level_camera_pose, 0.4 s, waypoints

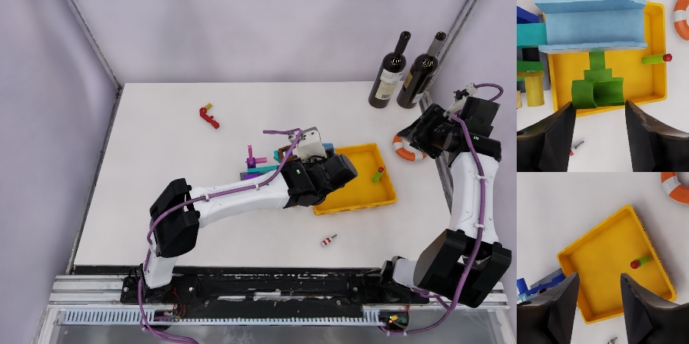R 370 734 510, -13 64 75, 80 52 -30, 41. L 156 791 429, 24 63 74, 90 -42 6, 43. Camera 970, -2 87 49, 100 3 0
R593683378487564575580552470041 L539698357524563574590458506043

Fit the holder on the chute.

R593683378487564576580552470042 L539698359524564573591459506000
